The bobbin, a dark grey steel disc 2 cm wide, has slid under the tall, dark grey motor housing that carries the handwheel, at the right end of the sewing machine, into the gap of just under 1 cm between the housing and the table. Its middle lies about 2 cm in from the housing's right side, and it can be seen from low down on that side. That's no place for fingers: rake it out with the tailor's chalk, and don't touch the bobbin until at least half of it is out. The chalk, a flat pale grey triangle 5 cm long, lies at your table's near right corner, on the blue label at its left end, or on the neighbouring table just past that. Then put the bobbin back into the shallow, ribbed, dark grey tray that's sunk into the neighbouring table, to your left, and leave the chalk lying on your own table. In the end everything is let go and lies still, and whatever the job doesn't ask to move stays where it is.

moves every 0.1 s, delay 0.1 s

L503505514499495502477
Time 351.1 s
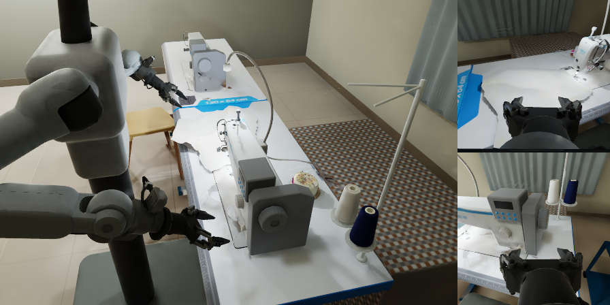C534 R497670410574555540546503411090e354600365 L456670601579560485483498401089e340643547

L505511528499490504477
L507513533498488504483
L507513532498488504495e508501515
L507513534498488505500e509501517
L506514532498489505500
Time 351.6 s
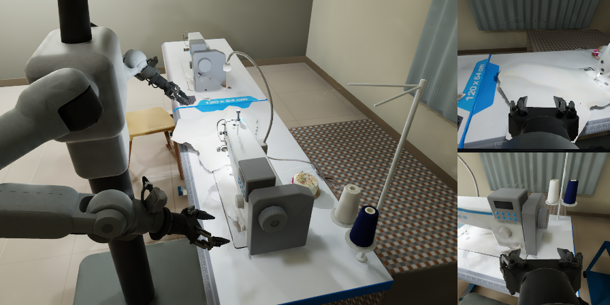C534 R497670410574555540546503411090e354600365 L458676617575566499504495400068e341641555

L506514533498488504500
L502518532497488506500e466430560
L499523532497488509500e483441554
L499524531498489509500
L502519532498488507500
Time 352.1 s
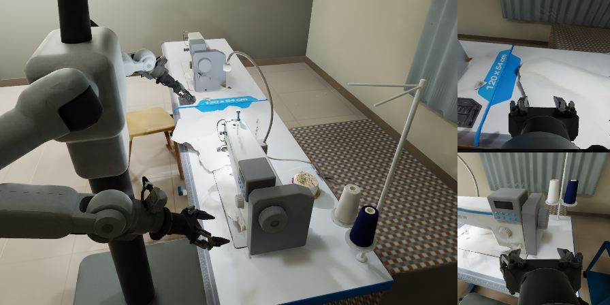C534 R497670410574555540546503411090e354600365 L462682635569571513525493404067e336622575

L503516532498488505500e512477531
L502516533499489505500
L502518534498488506500
L505515533498488505500e521484528
L505514534499489505500e523485526
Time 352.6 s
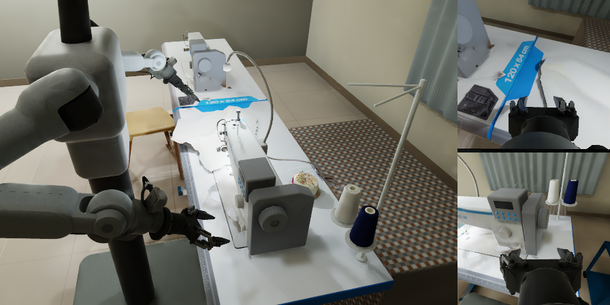C534 R497670410574555540546503411090e354600365 L465689652559577524546493412067e345615589

L503516534498488506500
L503514534498488505500
L505513534499488504500
L504515535498487505500e531485524
L505514534498488505500e534480525
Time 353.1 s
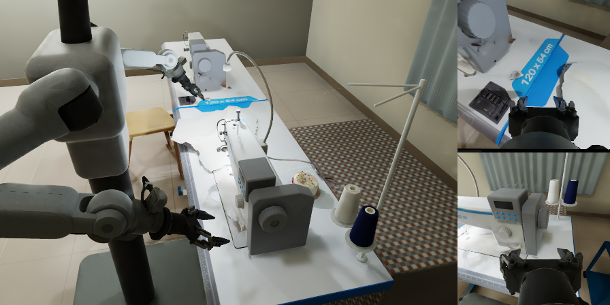C534 R497670410574555540546503411090e354600365 L467697667546583532565493424067e358612599

L503512538500488506500
L502515535499488506500
L504513532498489504500e535506509
L503507522499492502500e524498508
L500506520500494503500
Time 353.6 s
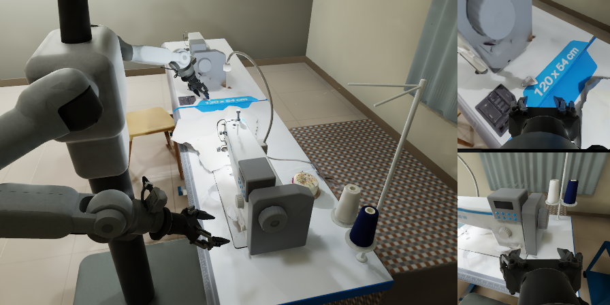C534 R497670410574555540546503411090e354600365 L469702683533586538578498437067e374610606

L501507517499494503500
L502507515499494502500
L501505514500495502500
L501505511499496501500
L500505508499497501500
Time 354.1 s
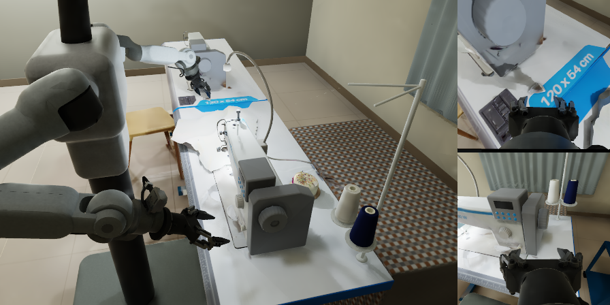C534 R497670410574555540546503411090e354600365 L470704690527588540583500444067e383611607

L499503507500497501500
L500503505
L501503504499498501500e509493504
L500503505e510492504
L499501508500498501500
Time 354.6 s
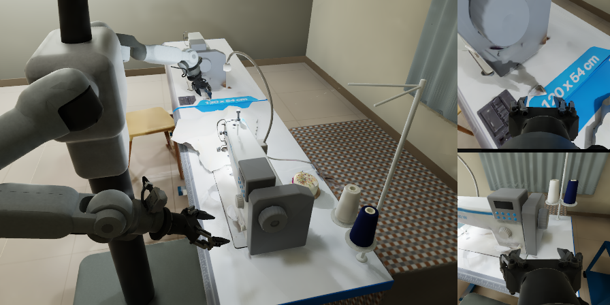C534 R497670410574555540546503411090e354600365 L471706692524588540585501447067e387610608

L498502506
L499502502
Le502496502
Le501495502
hold
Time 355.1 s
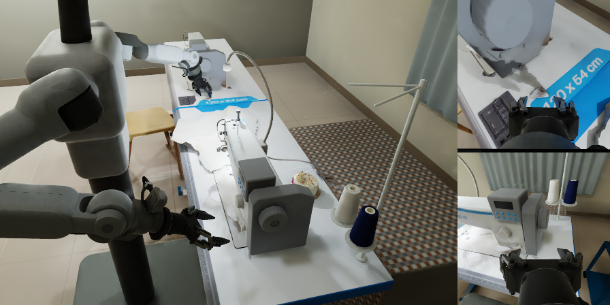C534 R497670410574555540546503411090e354600365 L470706694523589540586501448067e389609608

hold
hold
hold
hold
hold
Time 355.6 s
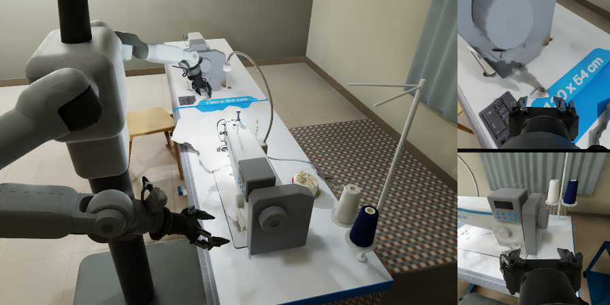C534 R497670410574555540546503411090e354600365 L470706694523589540586501448067e390609609

hold
hold
L501501501501499500500
L501503501500498501500
L501506499500498501500
L501505500
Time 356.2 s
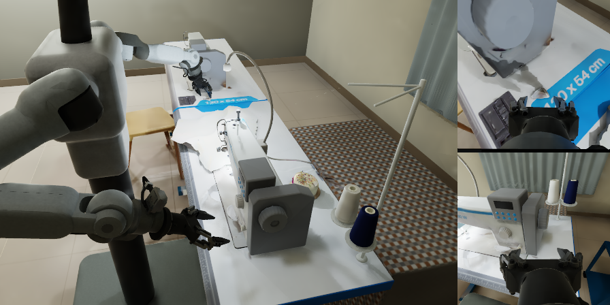C534 R497670410574555540546503411090e354600365 L470707694522589541587502450067e390609608

L500505500500498500500e505495502
L500505501500497500500e506494503
L499504503
L499504502500498501500
L500505500
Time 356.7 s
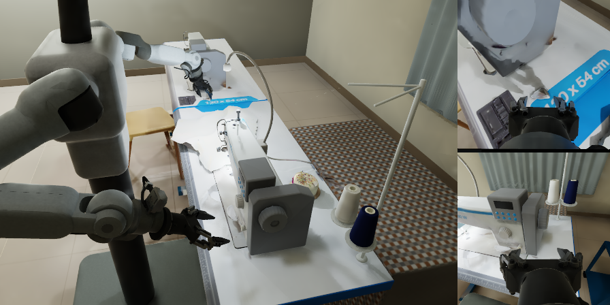C534 R497670410574555540546503411090e354600365 L470709695520588542589502454067e393609609

L501506499500498500500
L500506500
L501505499e506496502
L501504500e506493503
L499503501
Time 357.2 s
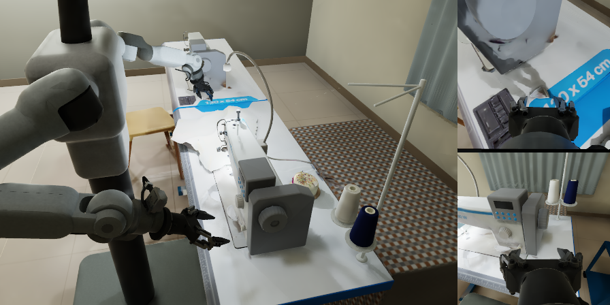C534 R497670410574555540546503411090e354600365 L471711695520588542589502455067e395609609

L499504500
L499505499
L500500500
L500500500
hold
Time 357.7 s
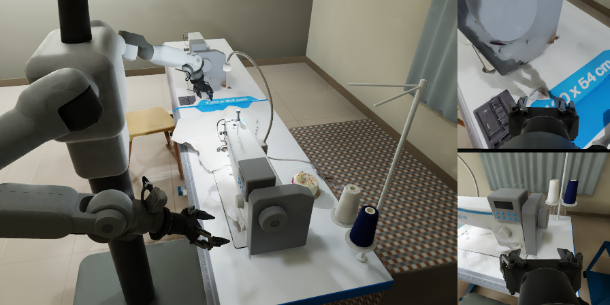C534 R497670410574555540546503411090e354600365 L471711696519588543589502455067e395608609

hold
hold
L501501499500500500494
L500501499500500500494
L500501499500500499488
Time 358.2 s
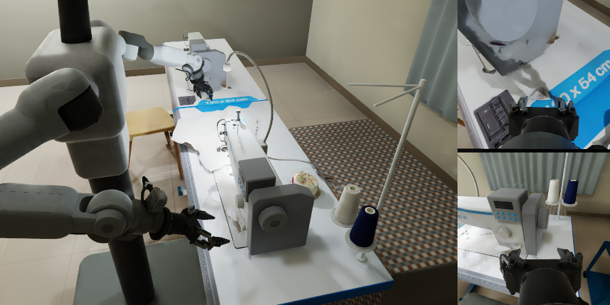C534 R497670410574555540546503411090e354600365 L471711696519588543590502455064e396608609

L500501499500500499488
L500501498500500500488
L502501498500500500488
L502501497500500500488
L502501497499500500488
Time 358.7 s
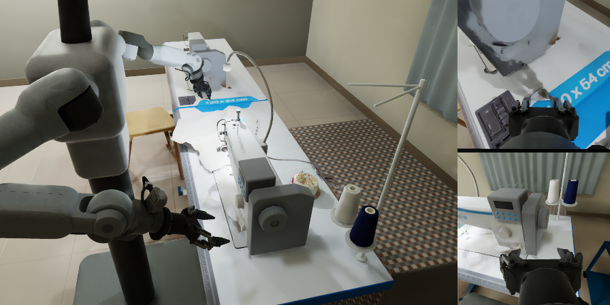C534 R497670410574555540546503411090e354600365 L470711696519588544590502456049e395608609

L502502498499501499488
L502501498500500499494
L500502499500500500494
L499502499500500501494
L499501499500500501504
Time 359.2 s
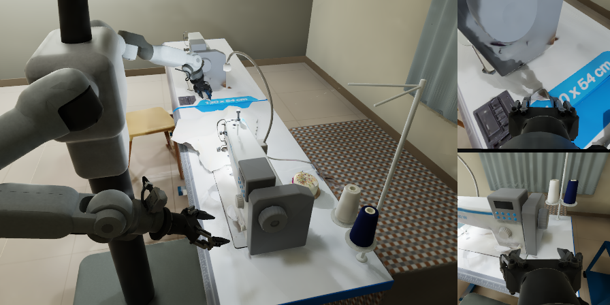C534 R497670410574555540546503411090e354600365 L471711696520588543590501455049e395608609

hold
hold
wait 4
L499489491499505500500
L499477482499511500500
L500468483500513500500
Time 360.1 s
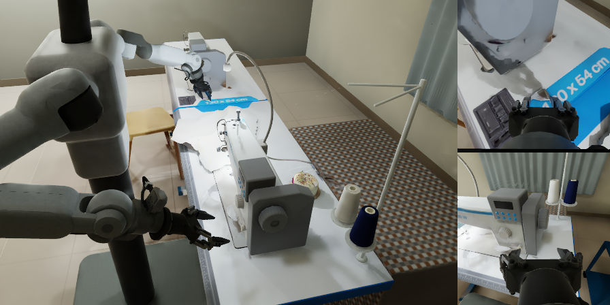C534 R497670410574555540546503411090e354600365 L471707692523589540586501449049e391604610

L502476475500511500500
L502485467500510500500
L501490465500509501500
L501493465501508500500
L501495464501508500500
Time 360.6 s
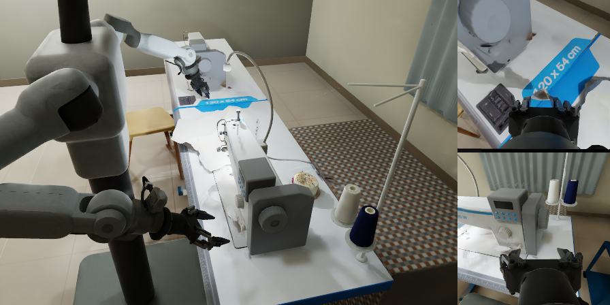C534 R497670410574555540546503411090e354600365 L471700677529589536577501436049e381591612

L499498462500509501500
L500497476500506500500
L500497476501506500500
L500496471501507499500
L500496463500508500500
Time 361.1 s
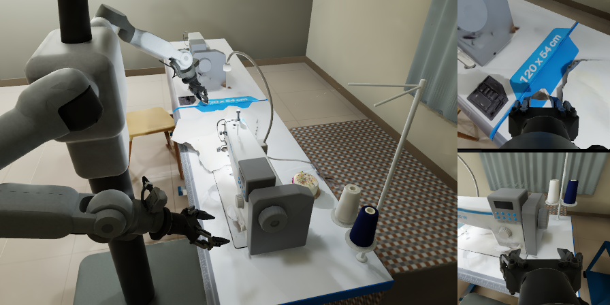C534 R497670410574555540546503411090e354600365 L471700661533589532568501427049e377583613

L500497475500506500500
L501496476501506500500
L499496472501507500500
L500496464501508500500
L500497476501505500500
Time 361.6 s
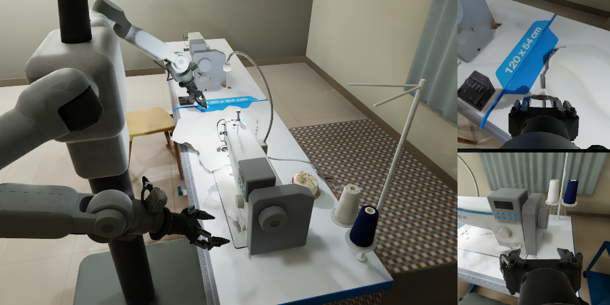C534 R497670410574555540546503411090e354599365 L471699646536589528559501419049e375577612

R498501502499496501460 L501497475500506500500
R497502504497491502460 L500496472501507499500
R497503502496489502460 L500496464501508499500
R499503501497493502474 L500497475500505500500
R498503501497493502485 L501496476500505500500
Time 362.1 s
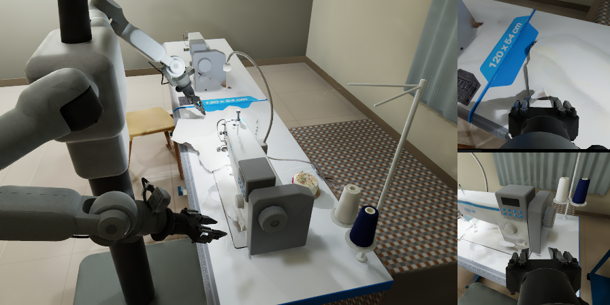C534 R496671411567558546556502417041e358597360 L471699630539589523550501414049e374573612

R497502504497490502494 L500496472501507500500
R497503502496489502500 L500496464501509499500
R499502501497493501500 L500497476501505499500
R499502502497493501500 L500497477500505500500
R497503503497490502500 L501497471501507500500
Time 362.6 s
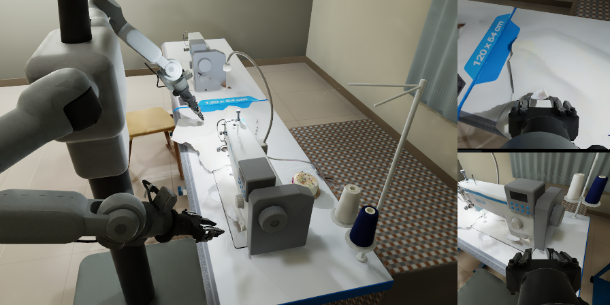C534 R494672413558562553567500426035e364594354 L470699617541589519541501409049e373571612

R497503503496489502500 L501497464501508500500
R499502501497493501500 L501497475500505499500
R498502502497492502500 L501498475500503499500
R497503503497490502500 L501498472501503500500
R498503503496489502500 L502498461500505499500
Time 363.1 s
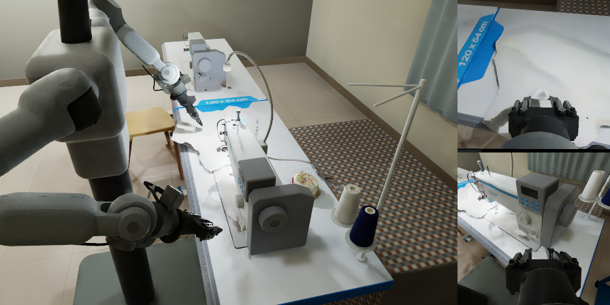C534 R493673414546567558579499438035e371592349 L470699602542589516533502406049e374573612

R499502502497493502500 L502498475500504499500
R499502502497493502500 L501499475500503500500
R497503503497490502500 L501498472501503500500
R497503503496489502500 L502498461500505499500
R499502502497493501500 L502498475500503499500
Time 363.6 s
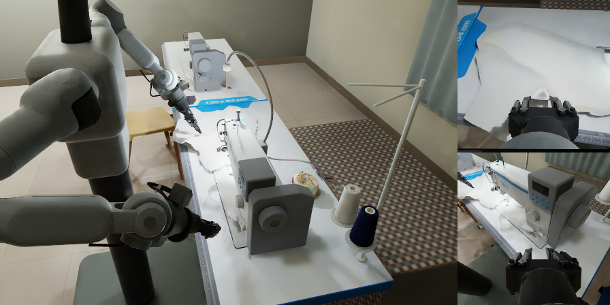C534 R491674416534571561587500451035e380589344 L470699586543589514526502404049e375579612

R498503504497493501500 L501499475500503499500
R496505505497490502500 L502498472501503499500
R496504506497489503500 L501499462499504499500
R499503504497493502500 L502498475500503499500
R499504506497494501500 L501499476500503500500e499521497
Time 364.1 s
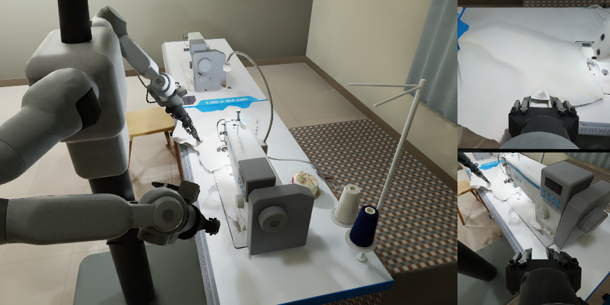C534 R490675418523575562593501464035e389587340 L470699571545589510521501402049e377588612

R496505508498493501500 L502499471501504500500
R495507510498492502500 L502498464500504499500
R496505506498495502500 L503497476
R496506508499499501500 L502498476500503499500
R496507511500502500500 L502499471501504499500
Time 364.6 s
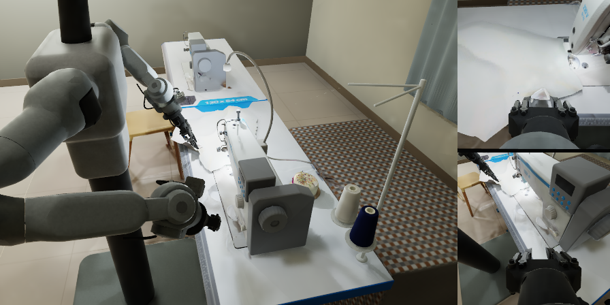C534 R489678421518577561596501471035e396586338 L470700557545589509515502401049e378600610

R493508514 L502498463500504499500
R494505510500501500500 L503498477
R495506511500502500500 L503498477500502499500
R495507514e508496498 L503498473501503499500
R492509518500502501500e511495497 L502498462499505499500
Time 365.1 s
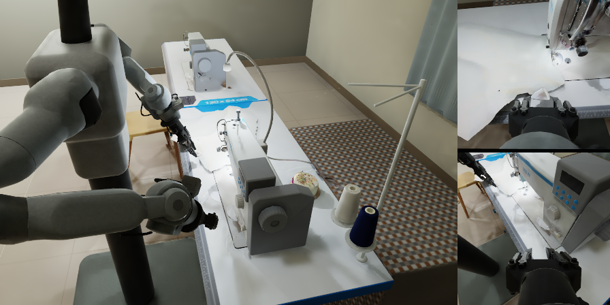C534 R487681427521577560594500467035e397586338 L469700541545589506510502400049e381614605

R493507513 L503498477500503499500
R492507514501501501500 L505499478500502499500
R494509515500502500500 L507500473501503499500
R491510519500502501500 L507502465500504499500
R493506514 L506501480
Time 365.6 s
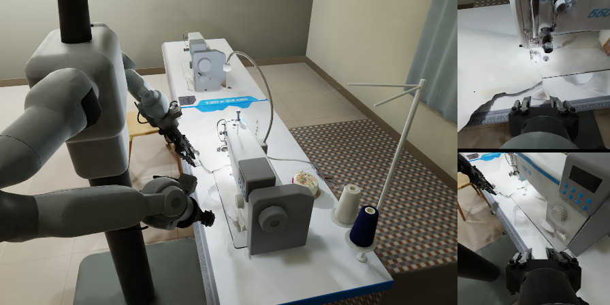C534 R484686433523578559593501463035e402585337 L470701525546589502503501400049e386628597

R494506514501501500500 L507503482501502499500e520512492
R495508516500502500500 L511504477502504499500e527516488
R491510520500502501500e525495497 L513505468501505500500
R494506513e520494498 L509503482
R491507513500500501500 L511504482500503499500
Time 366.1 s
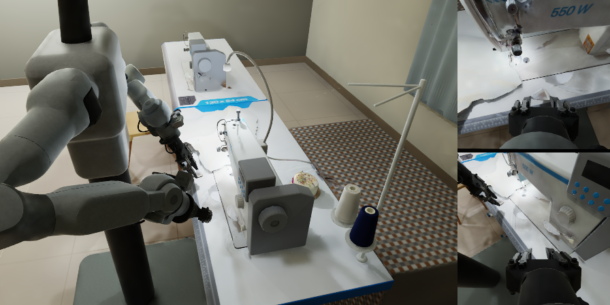C534 R482689440525578558592501460035e410584336 L474703511545589499496501400049e396638590

R493509515500502500500 L515507477501504499500e528509489
R490510520 L517508471501504499500e536510486
R492506514 L513505484
R493506513500500501500 L511505488501502500500
R496506513501502500500 L511505487501503500500e523499495
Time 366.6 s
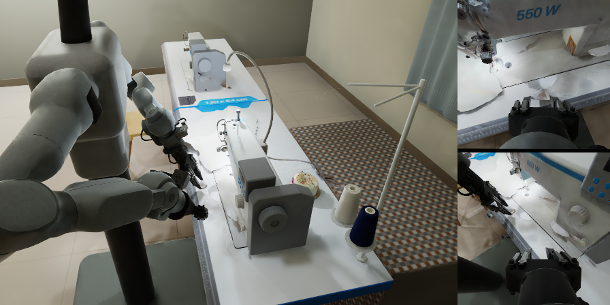C534 R481693446527578557590501456035e422583336 L478706499545589496490501401049e407643583

R493506513 L512505487e526497496
R494506510500500501500 L511504491501502499500
R496504508 L509503493
R495503507 L507502496501501499500
R497502505 L506502498e518491504
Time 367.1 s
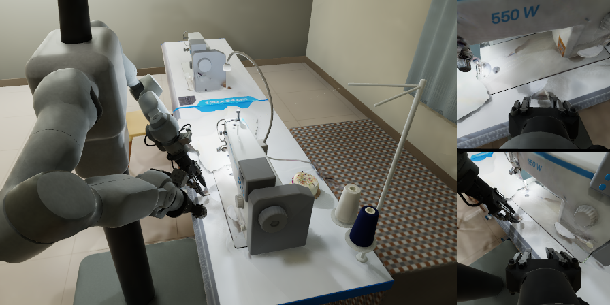C534 R479695450528577557589501455035e433581337 L482708492545589494485501401049e415644580

R497502503 L505503501e520488506
R498501501 L506503503
L504505503
L505504502
L505504502e510494503
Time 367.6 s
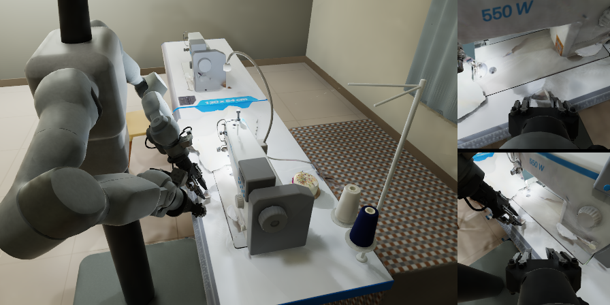C534 R478696451527577557589502455035e436580338 L482710491545589494485501401049e420642580

L504504502e512492503
L505502503
L503500503
L503499503
L503499504
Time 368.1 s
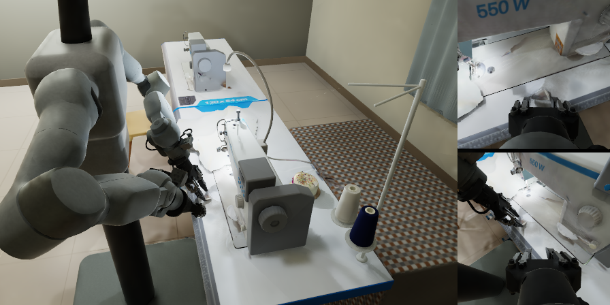C534 R478696451527577557589502455035e436580338 L483711491545589494485501401049e423640581

L503499504
L504499504
L503499502
L502500502
hold
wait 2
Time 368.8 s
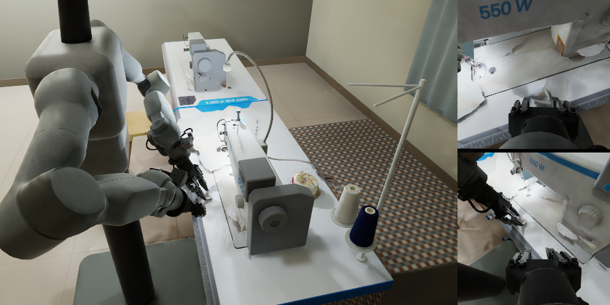C534 R478696451527577557589502455035e436580338 L483711492546589495485502401049e423640581

hold
L501500500500500500514
L500500500500500500513
L500499500500500500510
hold
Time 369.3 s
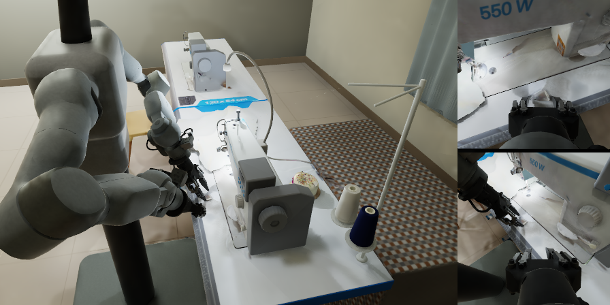C534 R478696451527577557589502455035e439579339 L483711492546589495485502401060e423639582

hold
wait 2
R500504511500503500500 L496487506499502500494
R500507521500505500500 L493474512499503500494
R492508521 L496475510500502499488
R492509524499499501500 L494484510499508498488
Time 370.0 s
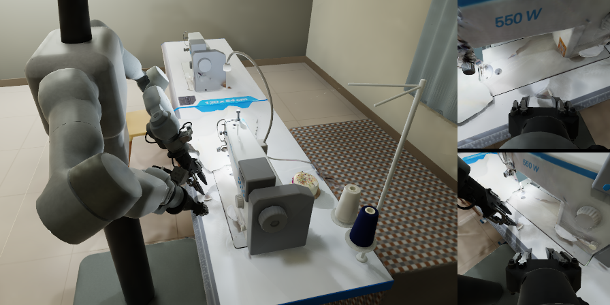C534 R479698456531577556587501450035e455579346 L482704495546589494483502401054e420634588

R498510527499504500500 L490490517499515498488e491463536
R495511533500503500500 L488492526500516498488e487453541
R492512535501502501500 L488491523499517498489
R494512534500503501500 L487492523499517498493
R495512534500503500500 L487493524500516498500
